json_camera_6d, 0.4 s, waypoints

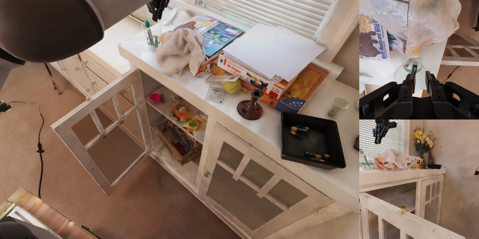R -88 -414 841, -22 46 86, -57 65 -49, 18. Camera 993, 0 -60 -80
{"arm": {"position": [-0.088, -0.414, 0.841], "rotation": [0.790, 0.601, -0.124, -0.575, 0.653, -0.493], "gripper": 0.018}}

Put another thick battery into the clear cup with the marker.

{"arm": {"position": [0.038, -0.320, 0.748], "rotation": [0.903, 0.332, -0.274, -0.429, 0.727, -0.536], "gripper": 0.018}}
